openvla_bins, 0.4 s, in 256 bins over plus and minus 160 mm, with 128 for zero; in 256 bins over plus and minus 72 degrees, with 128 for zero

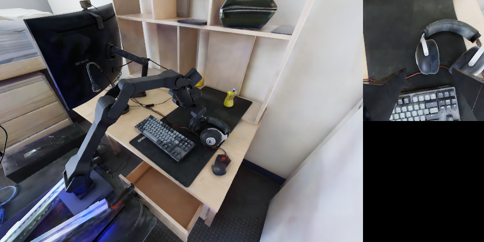R 55 -43 760, 35 49 80, 63 51 -59, 77. Camera 618, 0 -76 -65

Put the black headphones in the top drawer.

136 138 145 128 128 131 229
